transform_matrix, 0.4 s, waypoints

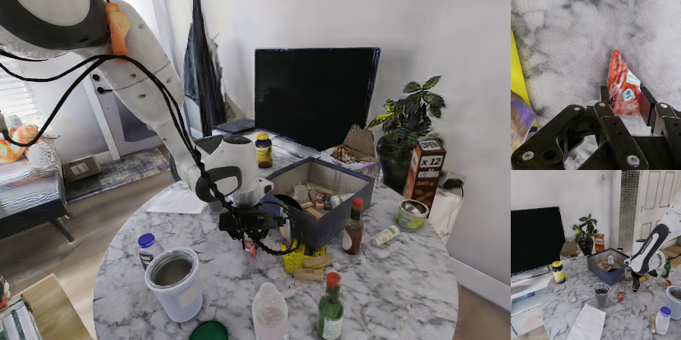R 558 -21 14, 1 0 -100, -62 79 0, 33. Camera 170 -426 572, 65 60 -48, 64 -76 -8
matrix: -0.786 -0.618 0.008 0.558 -0.618 0.786 0.002 -0.021 -0.008 -0.003 -1.000 0.014; gripper: 0.033

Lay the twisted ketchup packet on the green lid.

matrix: -0.750 -0.660 0.031 0.481 -0.659 0.751 0.032 -0.067 -0.045 0.004 -0.999 0.132; gripper: 0.000
